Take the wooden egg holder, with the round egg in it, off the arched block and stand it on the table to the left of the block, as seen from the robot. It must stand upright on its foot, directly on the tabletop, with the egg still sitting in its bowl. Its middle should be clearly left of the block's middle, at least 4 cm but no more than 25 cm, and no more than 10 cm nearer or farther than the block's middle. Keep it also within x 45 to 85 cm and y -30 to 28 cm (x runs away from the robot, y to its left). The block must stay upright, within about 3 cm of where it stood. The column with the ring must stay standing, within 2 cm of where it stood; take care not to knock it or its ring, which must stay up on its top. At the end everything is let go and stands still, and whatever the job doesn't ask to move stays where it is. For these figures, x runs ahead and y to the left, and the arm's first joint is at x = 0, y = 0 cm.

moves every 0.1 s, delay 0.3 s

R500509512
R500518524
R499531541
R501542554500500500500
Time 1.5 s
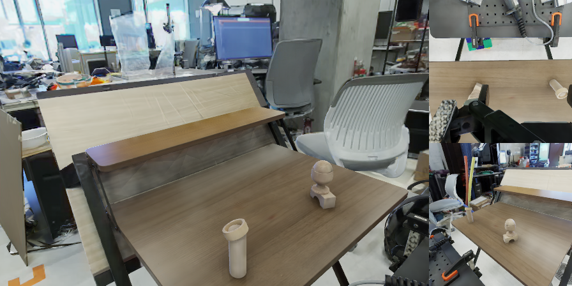C521 R565500339504600498420502440089e634411247

R502549562
R502552565500499500500
R500552565
R499552565
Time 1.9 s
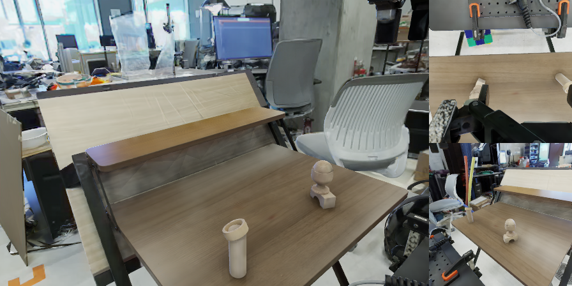C521 R565510350502600499419501441089e628409255

R499554563500499499500
R498556562
R498559559
R497561556500499501500
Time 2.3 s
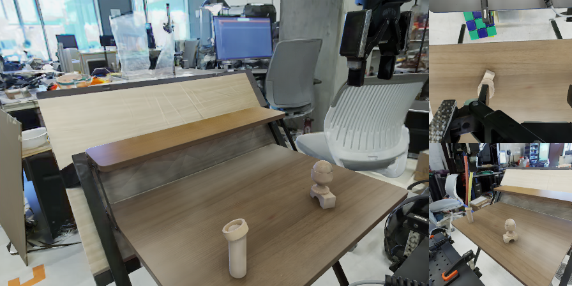C521 R565527368501600499418501442089e616409274

R496561551
R496561547
R497555540
R496549535
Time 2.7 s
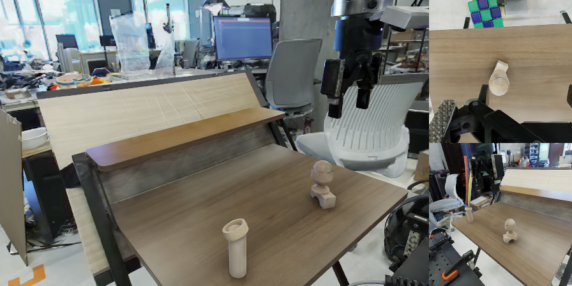C521 R565545381501600500418501442089e606414291

R496539527
R496530522
R497518516
R497508511
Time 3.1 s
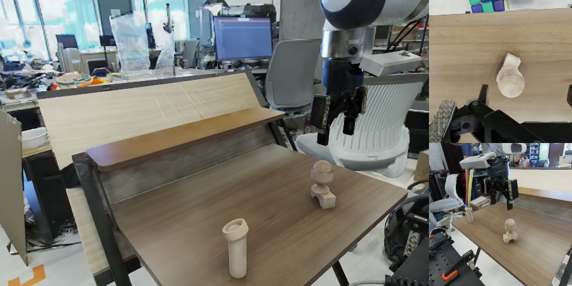C521 R565559389502600499418501442089e600420302

R497501508
R497498506
R498498505
R498499504
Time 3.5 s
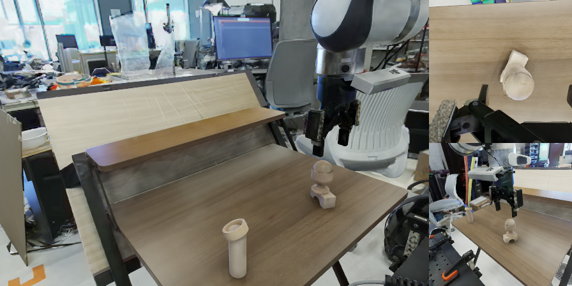C521 R565564391502600499418501442089e598423307

R499499503
R499500502
hold
hold
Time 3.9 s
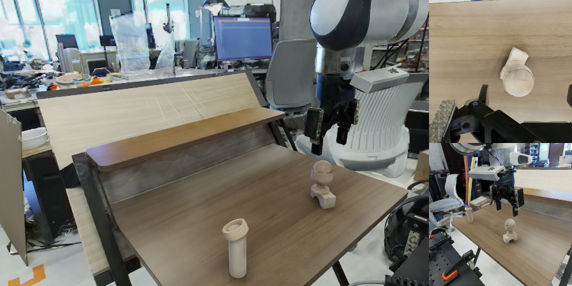C521 R564563392501600500419501442089e598423307

hold
hold
hold
hold
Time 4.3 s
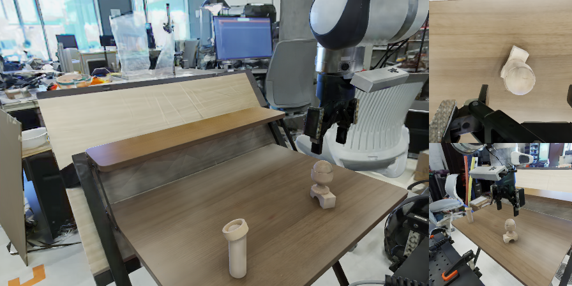C521 R564563393501600500419500441089e598424308

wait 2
R499514502
R498529505
R496543508
R497539508
R497539507
R498536506
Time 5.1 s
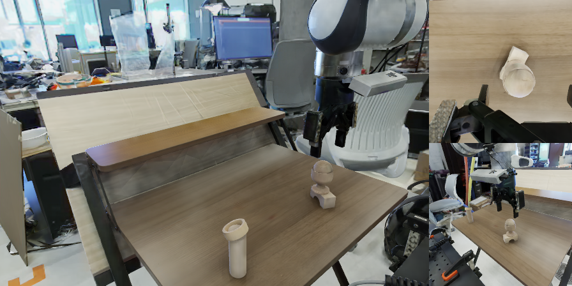C521 R564568393500600499419500442089e596426310

R498527505
R498520504
R499510504
R499504504
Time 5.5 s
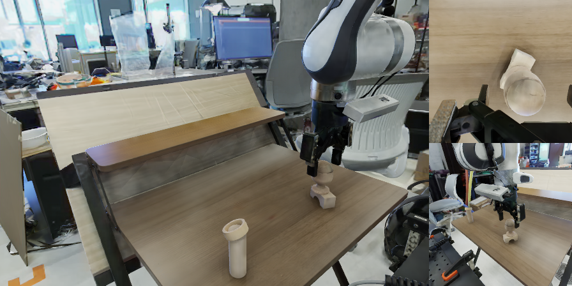C521 R563579394501600499419500442089e593432316

R499500503
R499499502
R499499501501500501460
R499499501501500501460
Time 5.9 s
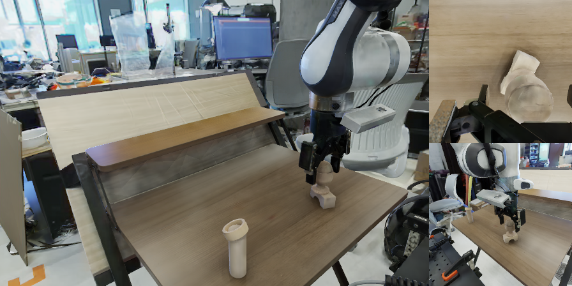C521 R563582394501600499419500442089e592434318

R500500500501500501460
R500500500501500500460
R501500499500500500460
R501500498500500500460
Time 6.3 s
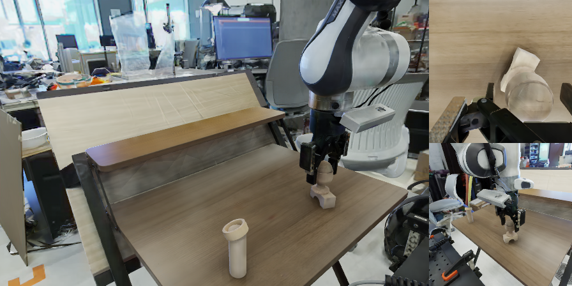C521 R563582395500600499419500442067e592434318

R501500498500500500460
R501500498500500500460
R501500498500500500460
R501500498
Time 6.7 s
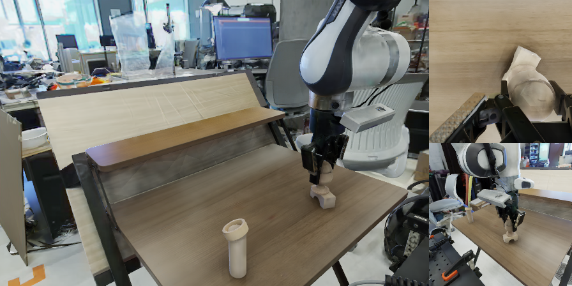C521 R563582395500600500419500442049e593434318

R501500498
R501500498
R501500498
R498492495
R495483493
R484479484
R473476476
R473479477
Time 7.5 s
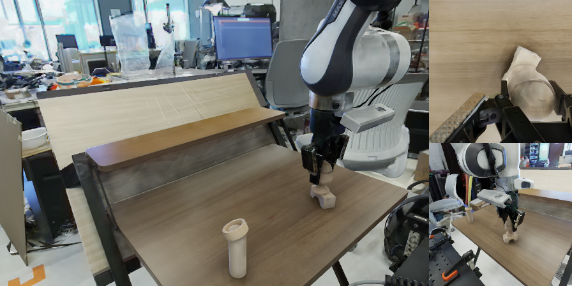C521 R563581395500600500419500442049e592433317

R470487473
R471496472
R477500477499503498490
R480506481500503498490
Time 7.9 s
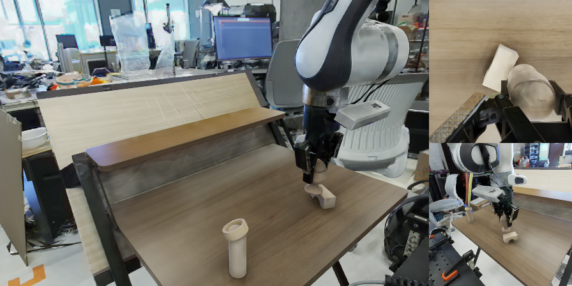C521 R555578389499600500420499440049e591431314

R483509487
R486512491
R488513494
R489513497
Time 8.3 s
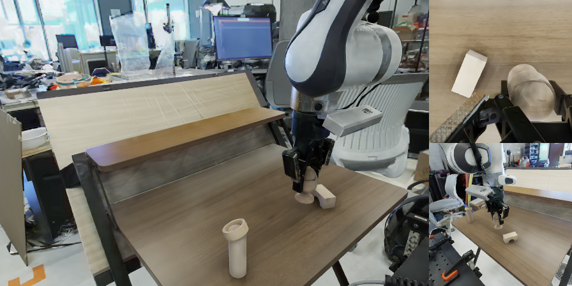C521 R548580381499600499420499440049e588431312

R491508500
R493507502
R494506504
R494507504
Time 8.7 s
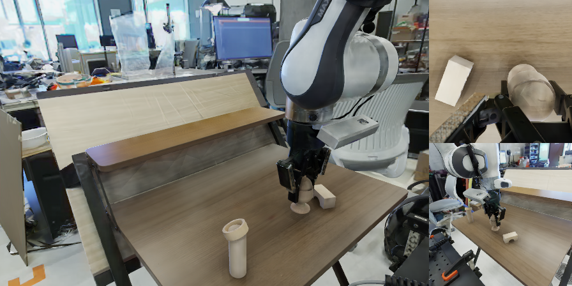C521 R546584378500600499420499440049e586432312

R494508504
R493509504
R493508505
R493505505
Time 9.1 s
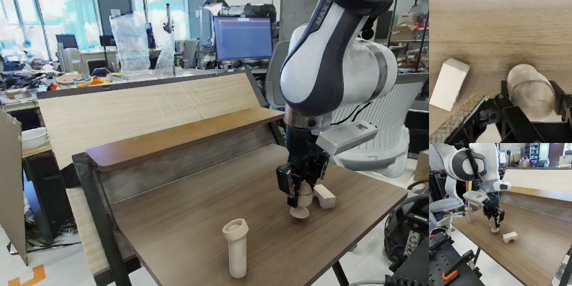C521 R546586378500600499420499441049e585433313

R493502506
R493500507
R493499507
R493499507
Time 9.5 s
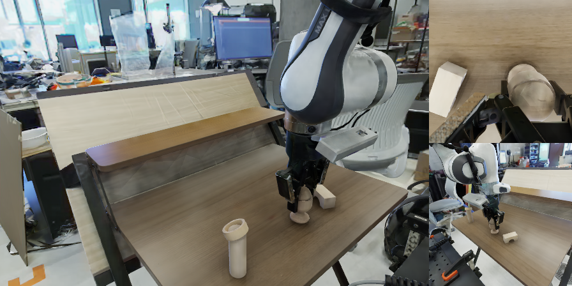C521 R546588377500600499420499440049e584435314

R494499507
R497500505
R500501503
R503501502
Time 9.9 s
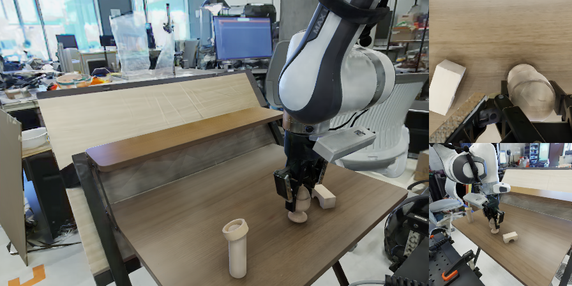C521 R544587378499600500418499442049e584435314

R504501501
R504500500
R503499499
R501498498
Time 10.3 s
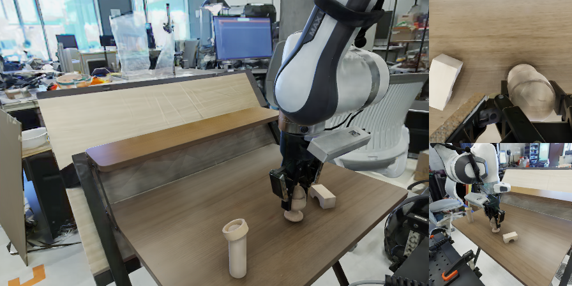C521 R543588379500600500418500442049e583436314

R500498498
R500498499
R500498499
hold
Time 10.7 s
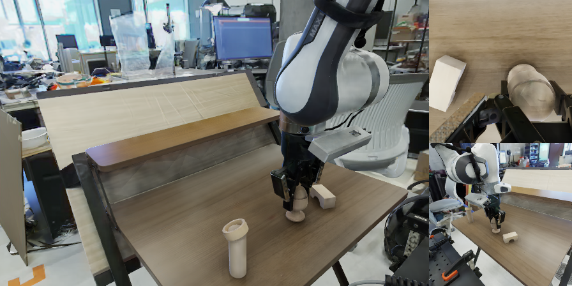C521 R544588379501600500418500442049e583436314

hold
hold
hold
hold
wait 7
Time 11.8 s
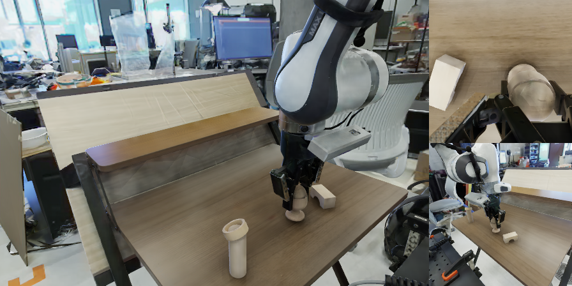C521 R544587379501600500418500442049e583436314

R501502499
R501504499
R501504499500500501540
R501504499500500501540
R501504499500500501540
R501503499500500501532
R501503499500500501524
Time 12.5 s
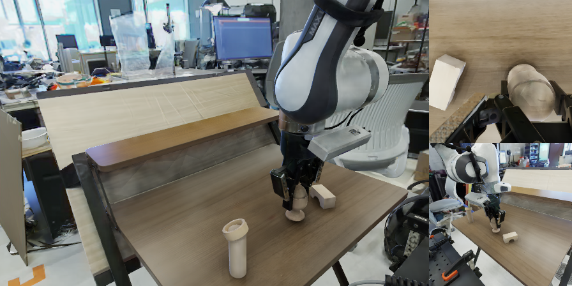C521 R544587379501600500418500442060e583436314

R500503500500500501515
R500503500500500501506
R498502501
R498502500
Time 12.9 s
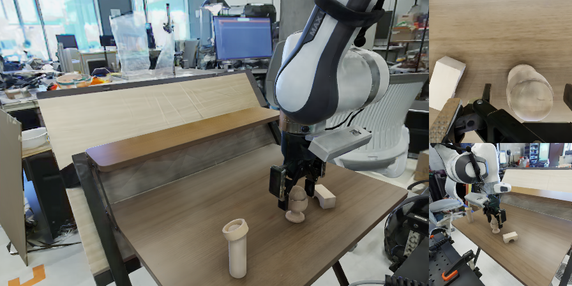C521 R545588379501600499418500442089e583436314

R497502500
R497502501
R498502501
R499502501
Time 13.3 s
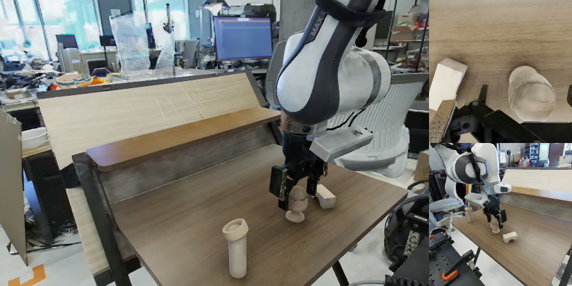C521 R545588379501600499418500443089e584436314

hold
R500485501
R499468501
R499444500
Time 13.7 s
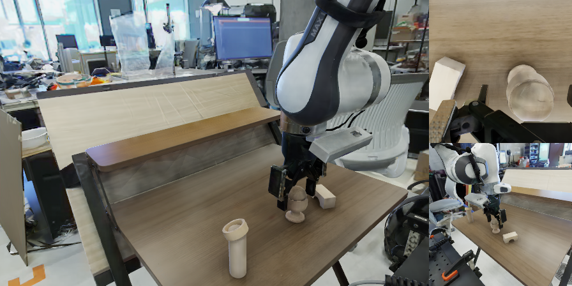C521 R544588379500600499418500442089e584435314

R501424498
R504435494
R507454492
R510476490499499497500
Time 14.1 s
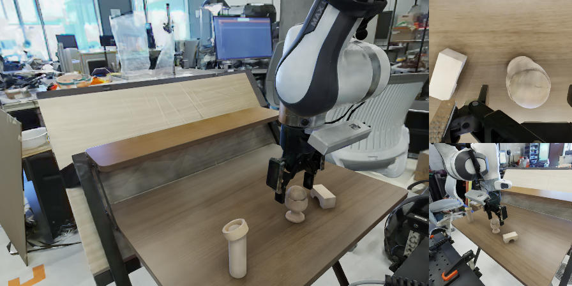C521 R542580381498600501418499442089e586432312

R511492490499499497500
R510498492498499496500
R509497494499499496500
R506495497499499497500
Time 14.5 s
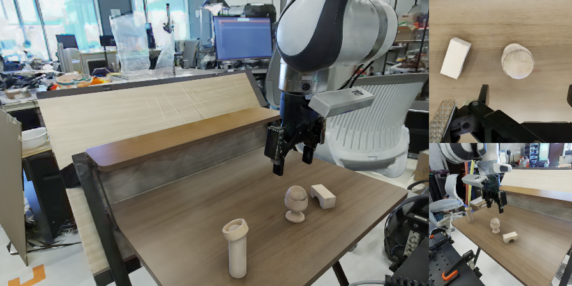C521 R542569380497600501418498442089e590426306

R504494499
R502494499
R501496500
hold
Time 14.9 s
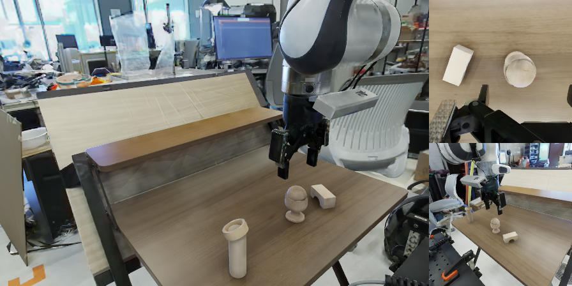C521 R544569379500600499419499441089e590425306

hold
hold
hold
hold
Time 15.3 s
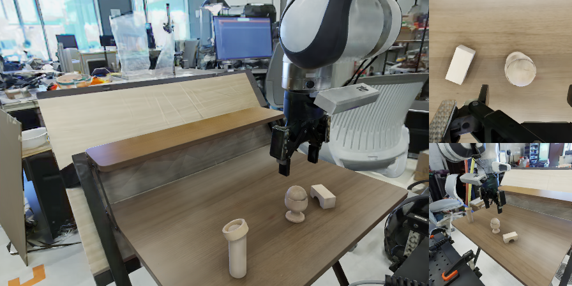C521 R544568379500600499419500441089e591425305

hold
hold
hold
hold
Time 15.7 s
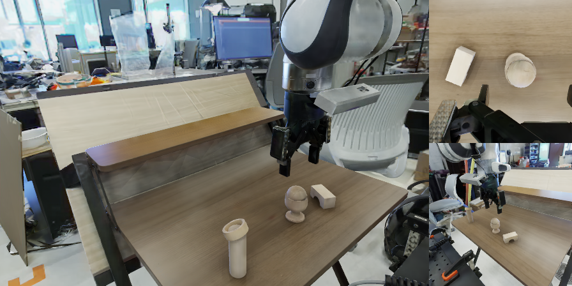C521 R544568379500600499419500441089e591425305

hold
hold
hold
hold
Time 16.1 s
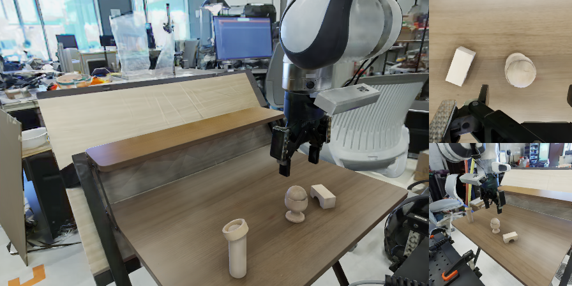C521 R544568379500600499419500442089e591425305

hold
hold
hold
hold
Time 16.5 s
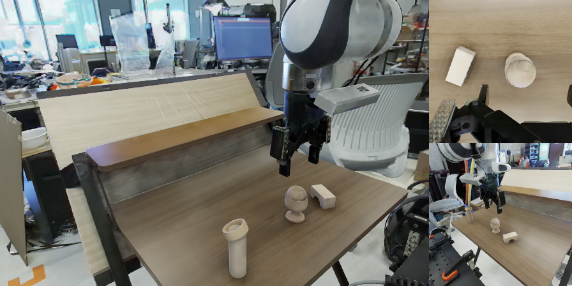C521 R544568379500600499419500442089e591425305

done
